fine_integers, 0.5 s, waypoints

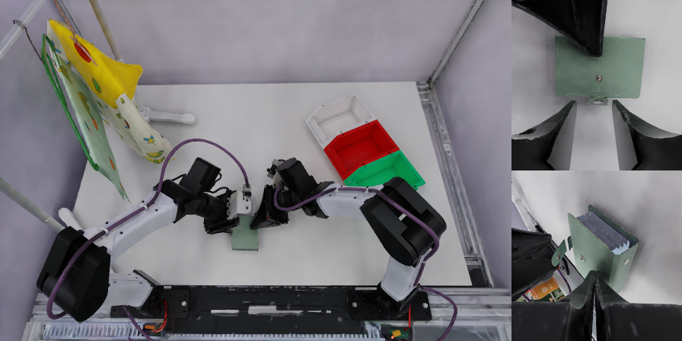R 206 39 40, 0 78 -62, 2 -62 -78, 0. L 198 101 67, 1 -63 -78, -100 -2 1, 37. Camera -134 2 972, 48 3 -88, 1 -100 -3
20628,3935,3999,-22443,-185,-77,0,19845,10106,6732,18551,-18054,6459,3717

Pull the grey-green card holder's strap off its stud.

20412,3500,3522,-22705,-142,22,0,19417,10260,6515,18747,-18047,6241,3800
